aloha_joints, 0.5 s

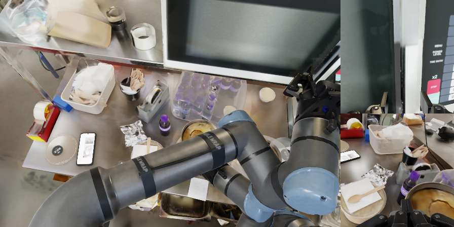R joints -24 -78 -159 24 75 -7, 343 -23 250, 55 65 -53, 82 -52 23, 3. L joints -146 -111 -80 -2 130 -9, 460 -296 591, 95 -26 -18, -26 -96 -1, 46. Camera 77 -6 1040, 45 8 -89, 17 -99 0
[-2.542, -1.929, -1.401, -0.040, 2.265, -0.149, 0.52, -0.411, -1.358, -2.771, 0.410, 1.317, -0.124, 0.03]

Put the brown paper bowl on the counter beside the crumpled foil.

[-2.581, -1.805, -1.562, -0.019, 2.297, -0.169, 0.52, -0.411, -1.358, -2.771, 0.410, 1.317, -0.124, 0.00]
